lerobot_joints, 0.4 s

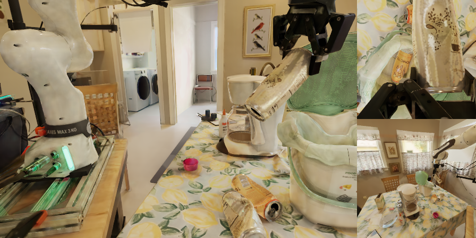R joints -22 11 -8 -102 16 112 -49, 559 -246 364, 9 22 -97, -26 95 19, 59. Camera 260 -633 383, 12 96 -27, 99 -14 -4
{"j1.pos": -21.7, "j2.pos": 11.1, "j3.pos": -7.5, "j4.pos": -102.5, "j5.pos": 15.5, "j6.pos": 112.2, "j7.pos": -48.5, "grip.pos": 67}

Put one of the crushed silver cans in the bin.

{"j1.pos": -22.0, "j2.pos": 13.2, "j3.pos": -7.5, "j4.pos": -99.8, "j5.pos": 17.1, "j6.pos": 110.0, "j7.pos": -50.0, "grip.pos": 67}
